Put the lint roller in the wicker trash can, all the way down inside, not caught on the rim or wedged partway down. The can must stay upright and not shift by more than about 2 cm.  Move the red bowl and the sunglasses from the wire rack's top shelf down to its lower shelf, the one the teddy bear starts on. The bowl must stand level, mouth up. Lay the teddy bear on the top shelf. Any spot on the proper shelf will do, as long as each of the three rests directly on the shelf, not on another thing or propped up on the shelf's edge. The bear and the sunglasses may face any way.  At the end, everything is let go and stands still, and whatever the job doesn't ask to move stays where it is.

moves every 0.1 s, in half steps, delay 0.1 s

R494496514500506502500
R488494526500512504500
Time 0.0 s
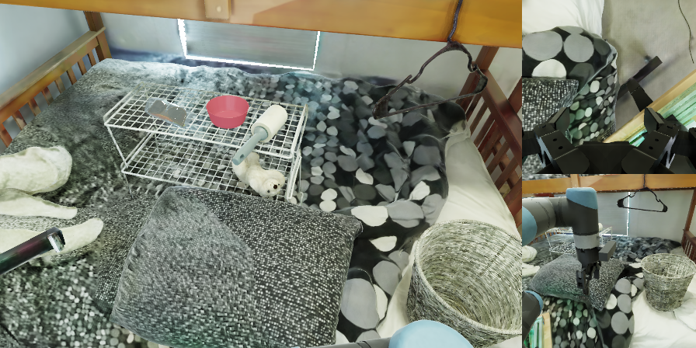C545 R538655271499600502482502402085

R470484564502528512487
R455476600504542518487
R437464640508558524478
R423456668512570528479
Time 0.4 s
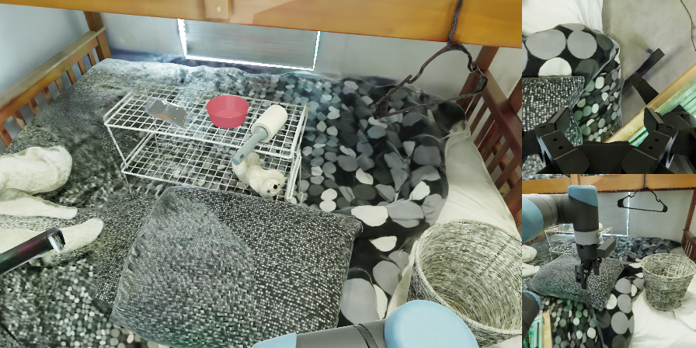C545 R536653277496600503473502404079

R413452688514578530489
R409450698518584532490
R405448704520586532500
R405448708522586532500
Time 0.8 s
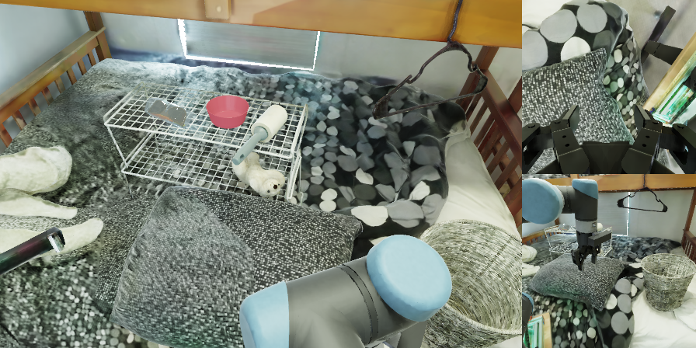C545 R527648299487598512444503417063

R405448710526586528500
R405446710528586526500
R407446710530586524500
R407446710532586522500
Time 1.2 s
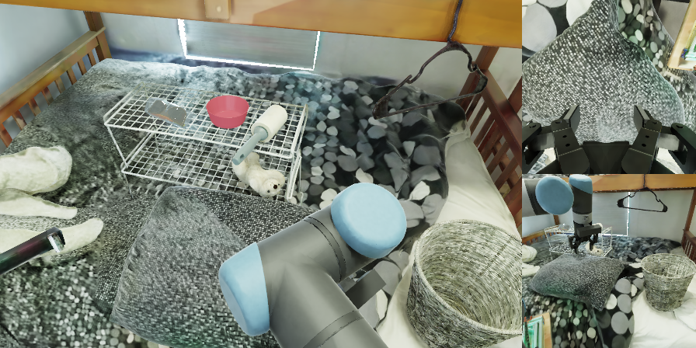C545 R516641324484595528418503443062

R407448710534586518500
R407448710536586516500
R407450712536588512500
R407454712538588508500
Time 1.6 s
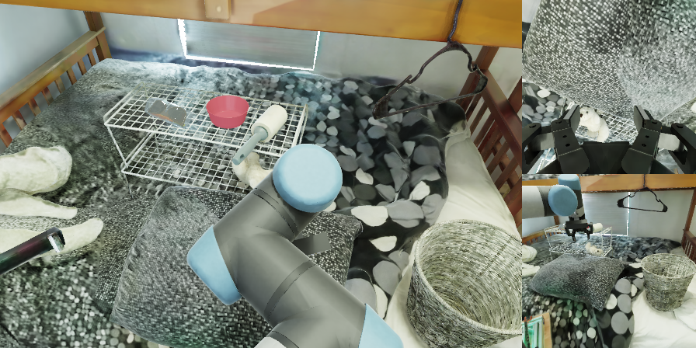C545 R506634349491589546403503476062

R409456712538588504500
R411456712538588502500
R415458700538584498500
R419460690536578496500
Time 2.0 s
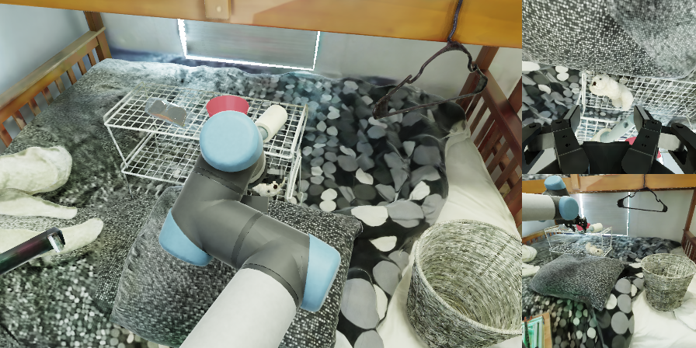C545 R496629375509581558401502513062

R433468654528564496500
R447476620522550496500
R464486578514532496500
R478494548508520498500
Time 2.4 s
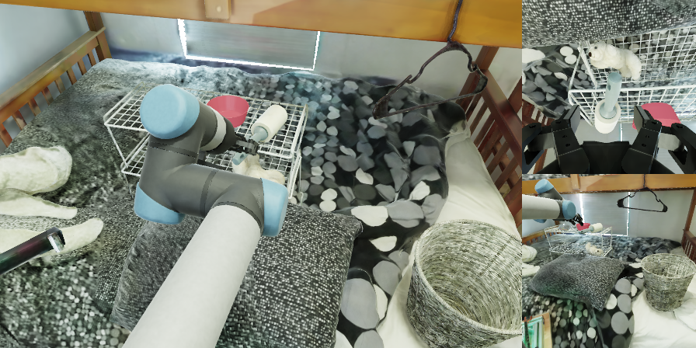C545 R488624394528573563408501540062

R488500526504510498500
R494502512
R496504506
R498504504
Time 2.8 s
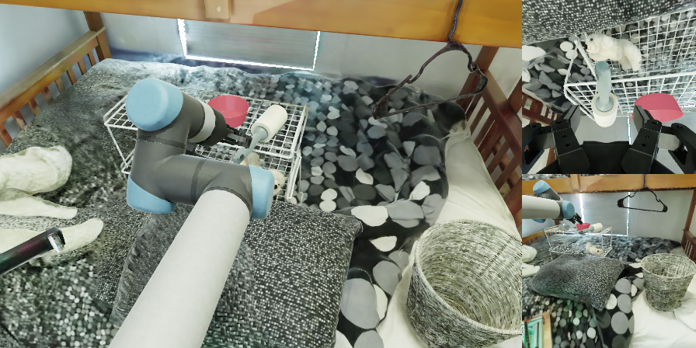C545 R486624398532571563411500546062

R498504502
hold
hold
hold
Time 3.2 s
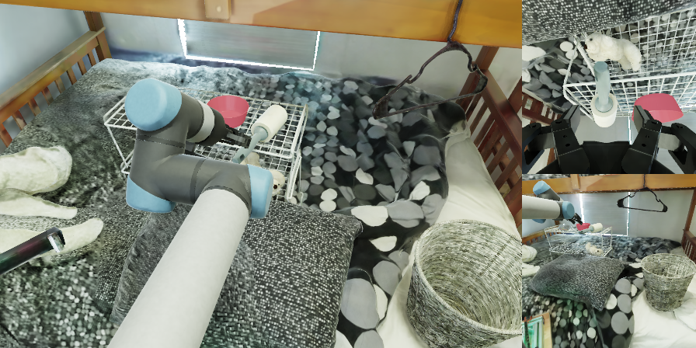C545 R486624399533571563411500546062

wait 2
R508512510
R516524520
R534552546
R552578568
R558594584
R562602592
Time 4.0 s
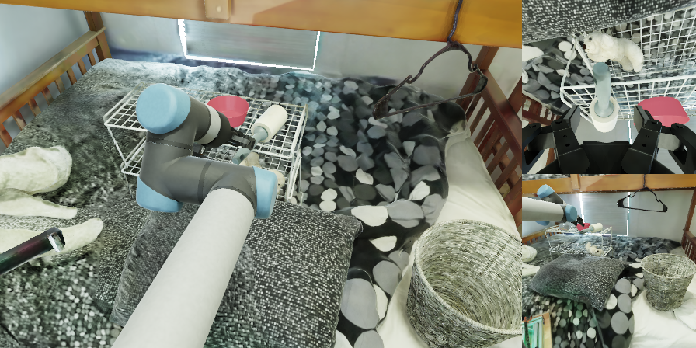C545 R489629403532571563411500546062

R552590580
R542576566
R528552544500502500460
R518532528500502500460
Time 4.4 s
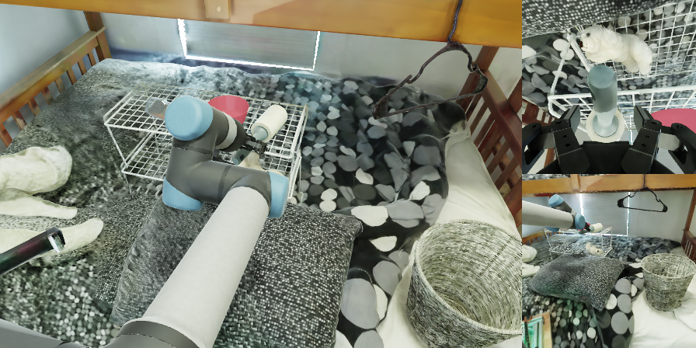C545 R495640413532571563411500546062

R512516514500502500460
R508508508
R506504504500500500460
R506502502500500500466
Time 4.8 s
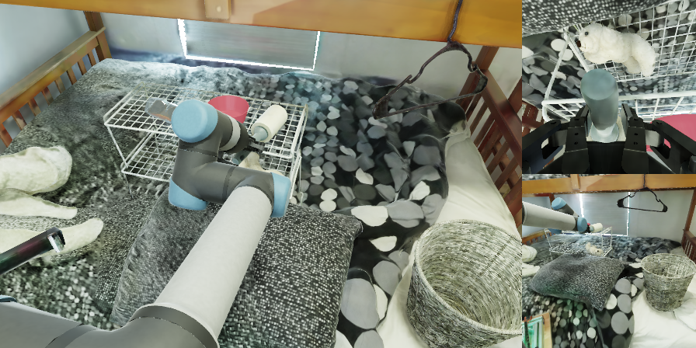C545 R496643415533571562411500546029

R508492496500500500478
R510482492500500500478
R520468482498500502481
R530454470496498502485
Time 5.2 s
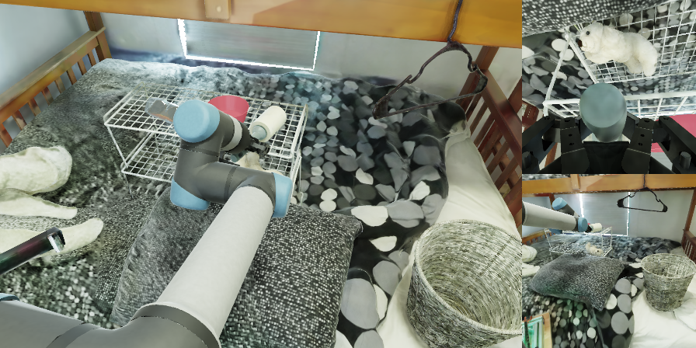C545 R497643415533571562411500546012

R532450468496498502491
R532452468496498502495
R500500500500500500500
R500500500
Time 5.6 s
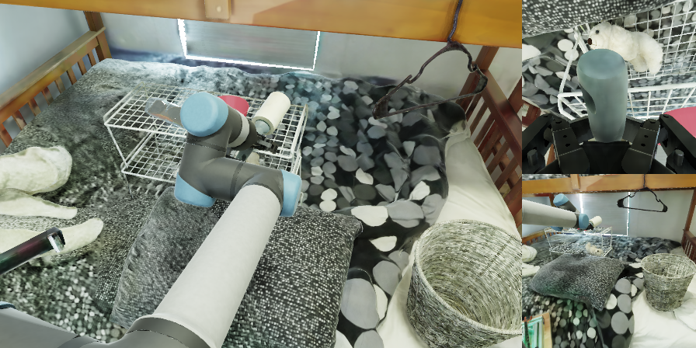C545 R501639412532573561411500546000

R494506504
R494502502
R496502500
R494502498
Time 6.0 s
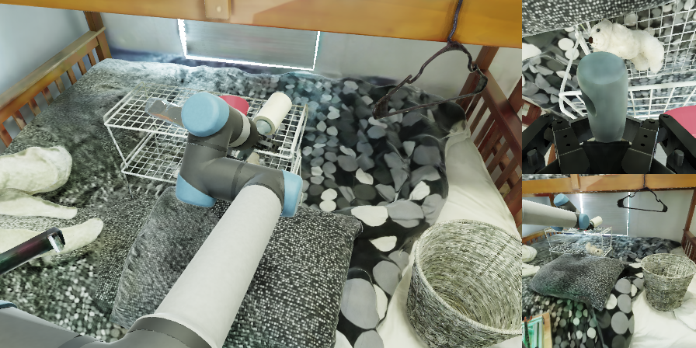C545 R501639413532572561411500546000

R494502498
R494502498
R506502488496500502500
R520500480494500504500
R554500452488500506500
R588496426482500510500
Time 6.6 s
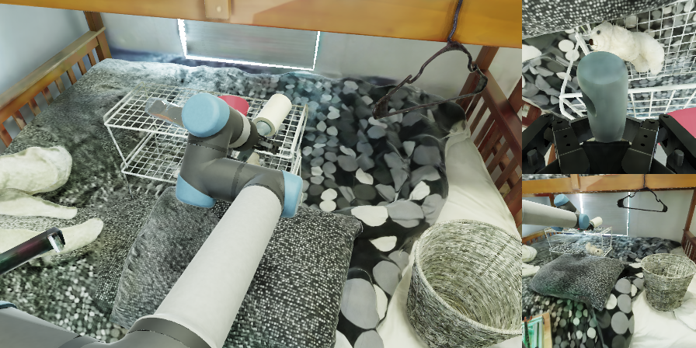C545 R501640412532573560411500546000

R623496397476500512500
R649494377470500516500
R665494363468500518500
R675494357466500518500
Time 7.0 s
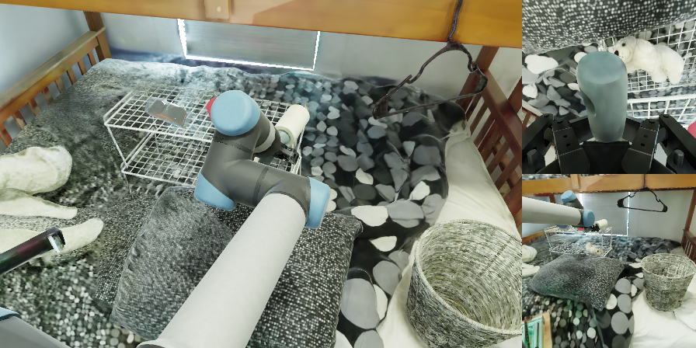C545 R514641402528580553411501546000

R681494355466500518500
R685492355466500518500
R687492357466500518500
R689490359466500518500
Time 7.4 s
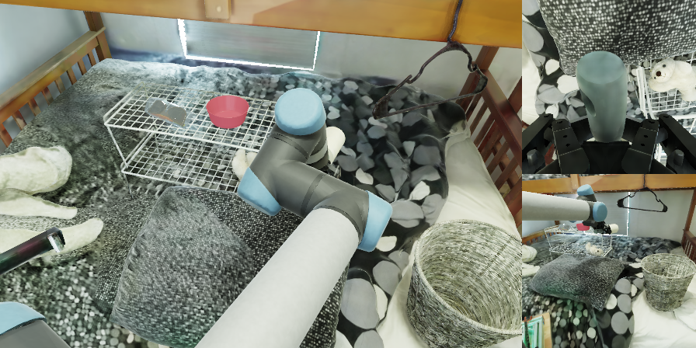C545 R536641385522589540411501546000

R691492361468500520500
R693496363468502520500
R695498367466502520500
R697502369466502520500
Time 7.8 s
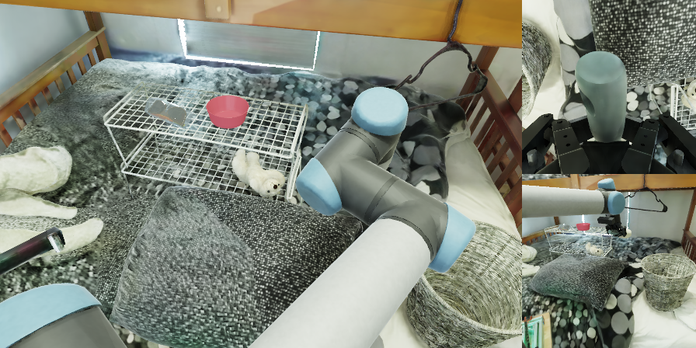C545 R559641369515595527411501546000

R699504373466500518500
R699504373466500518500
R701506375466500518500
R701506377466500518500
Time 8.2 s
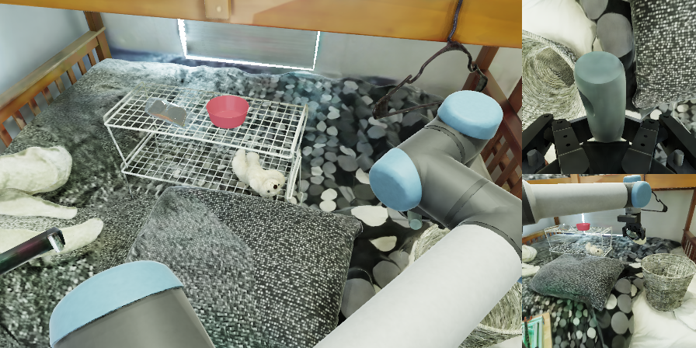C545 R582642354507599513412500547000

R693508383468500518500
R683508389470500518500
R650506409476500514500
R618506427482500512500
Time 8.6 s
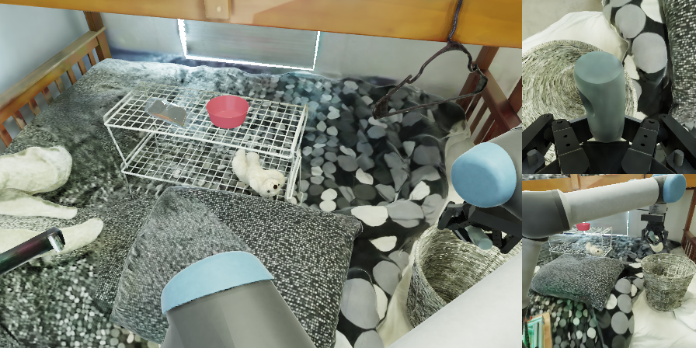C545 R605643341500600500412500547000

R578504452488500508500
R546502470492500504500
R526500482
R514498488
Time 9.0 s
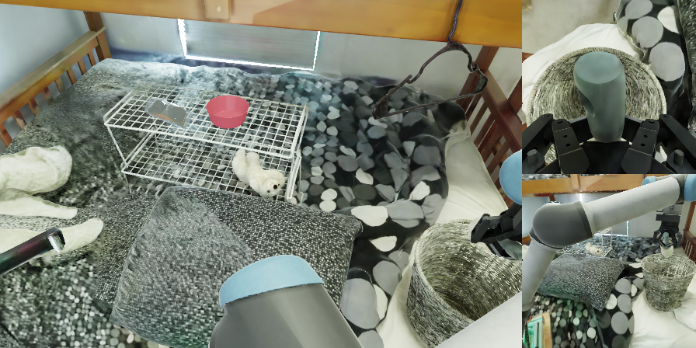C545 R616644334496600493412500547000

R508498492
R504498494
R504498496
hold
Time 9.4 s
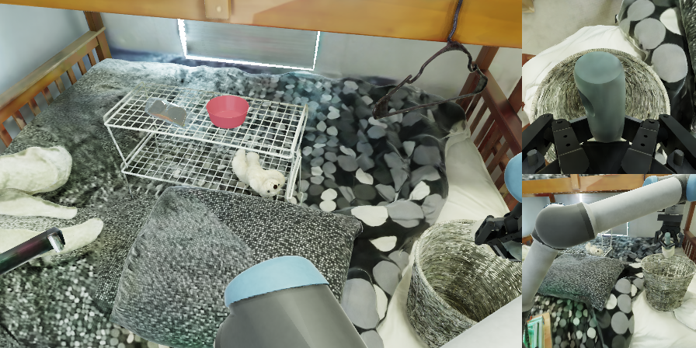C545 R617643333496600492412500547000

hold
hold
hold
hold
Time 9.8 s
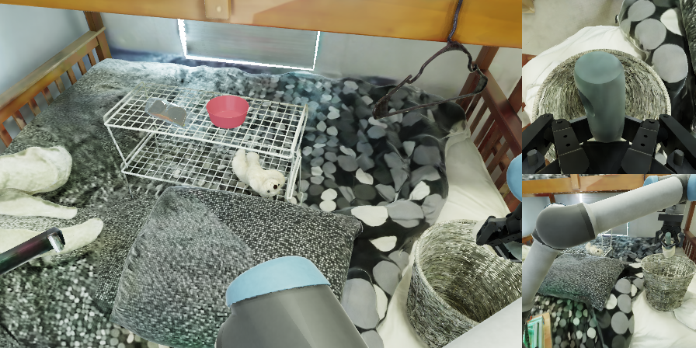C545 R618643333496600492412500547000

hold
R500516500498500502500
R500532500496500504500
R502578498488500508500
R504620498480500510500
R506666498472500514500
R508698496466500518500
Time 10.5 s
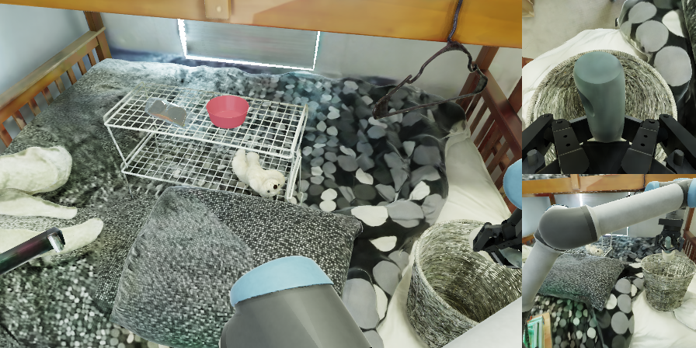C545 R618651333493599488412500547000

R508720496464500518500
R508732496462500520500
R506722496466500518500
R504708498470500516500
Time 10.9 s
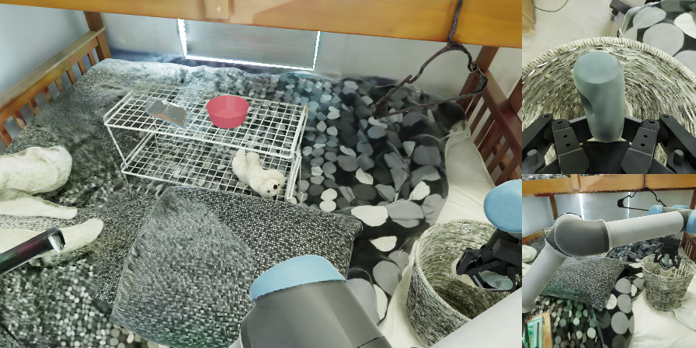C545 R620675332486596475412500547000

R502670498478500512500
R500638500484500508500
R498610500490500504500
R496592502494500502500
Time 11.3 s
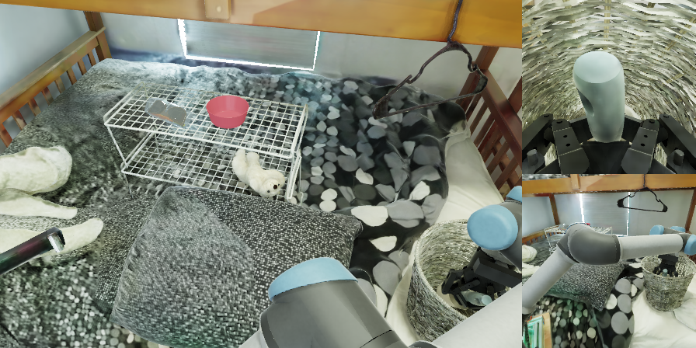C545 R621696331481592465412500547000

R496576502
R496566502
R496548502
R496534502
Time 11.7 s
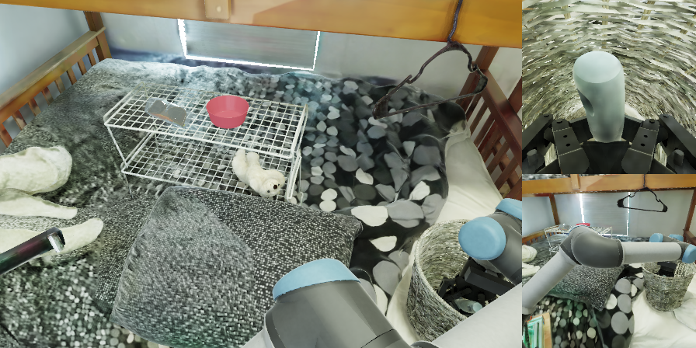C545 R621706331480591464412500547000

R496520502500500502540
R496512502500500502540
R496508502500500502540
R496504502500500500540
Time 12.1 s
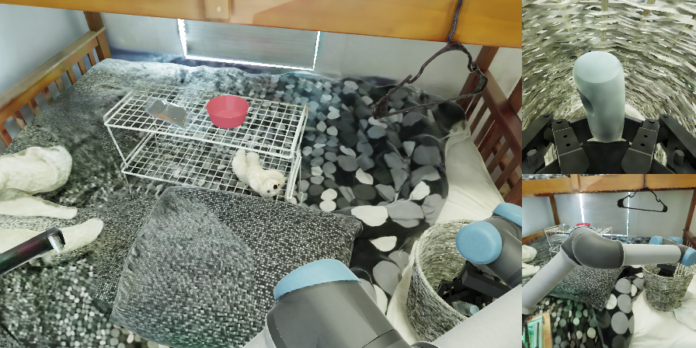C545 R621708331480591464412500547008

R496502502500500500540
R496502502500500500534
R498500502500500500522
R498498502500500500521
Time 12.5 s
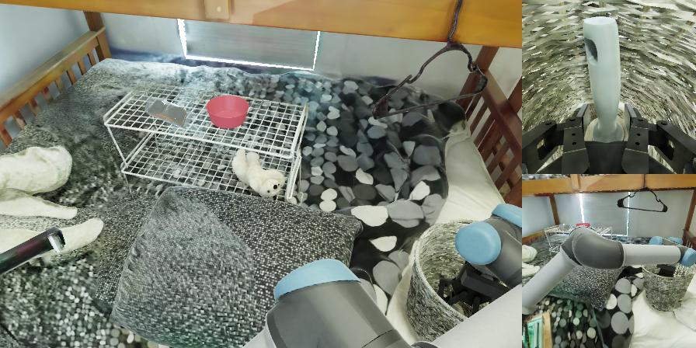C545 R620709331480591464412499547047

R500498502500500500509
hold
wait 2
R502484502
R502472502
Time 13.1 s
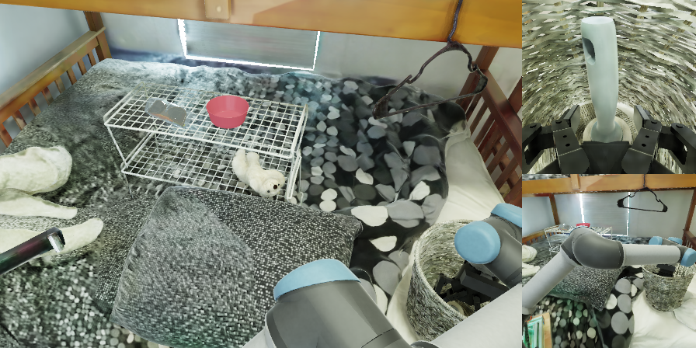C545 R620709332480591464412499547062

R502430508504500498500
R504394512508500496500
R504348518518500490500
R506314522528500484500
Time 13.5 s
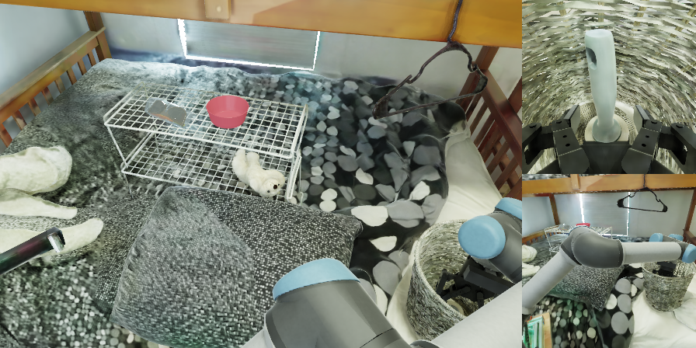C545 R620703332480591465412499547062

R492296534540498478494
R478288542550496474494
R442308562556494472482
R408330578560492472482
